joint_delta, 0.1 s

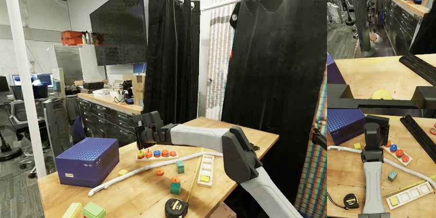R joints 7 136 129 -15 15 5, 664 43 81, 92 -14 -37, -15 -99 2, 32. Camera 66 440 447, 71 -66 -25, -69 -73 -4

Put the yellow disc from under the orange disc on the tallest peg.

R500507506494498481489
